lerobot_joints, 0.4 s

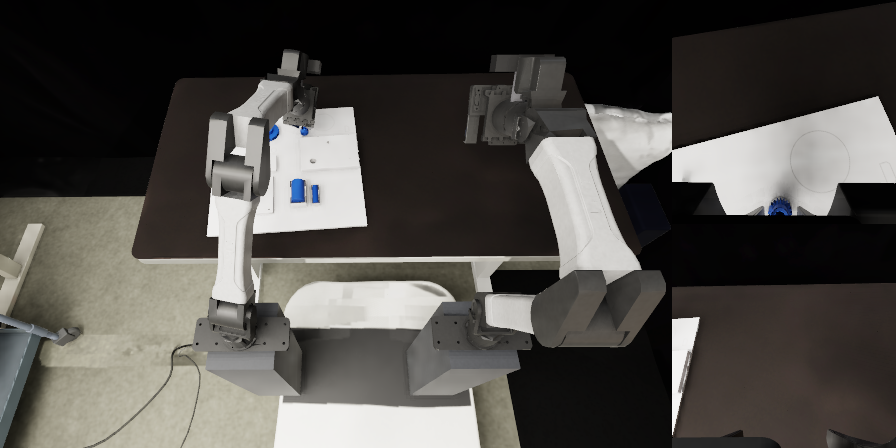R joints 0 71 72 -41 -1 0, 335 -250 237, 77 1 -64, 0 -100 -1, 72. L joints -12 133 109 -30 0 0, 544 137 36, 57 -12 -81, -20 -98 0, 28. Camera -192 38 848, 47 1 -88, 0 -100 -2
{"right_j1.pos": -0.1, "right_j2.pos": 71.0, "right_j3.pos": 72.0, "right_j4.pos": -41.2, "right_j5.pos": -0.7, "right_j6.pos": 0.2, "right_grip.pos": 98, "left_j1.pos": -11.6, "left_j2.pos": 133.3, "left_j3.pos": 109.2, "left_j4.pos": -30.3, "left_j5.pos": 0.2, "left_j6.pos": -0.3, "left_grip.pos": 38}

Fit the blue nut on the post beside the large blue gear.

{"right_j1.pos": -0.1, "right_j2.pos": 71.0, "right_j3.pos": 72.0, "right_j4.pos": -41.2, "right_j5.pos": -0.7, "right_j6.pos": 0.2, "right_grip.pos": 98, "left_j1.pos": -11.7, "left_j2.pos": 133.3, "left_j3.pos": 108.6, "left_j4.pos": -30.4, "left_j5.pos": -0.4, "left_j6.pos": -0.7, "left_grip.pos": 39}
